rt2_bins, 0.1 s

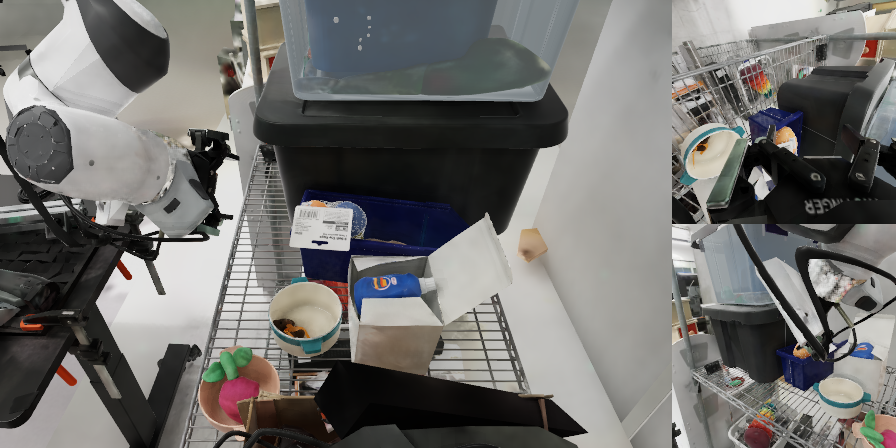R 611 24 247, 22 72 -65, 4 66 75, 89. Camera 831 -564 693, -7 75 -65, 100 9 0

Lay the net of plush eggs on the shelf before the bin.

0 137 121 124 134 124 124 0
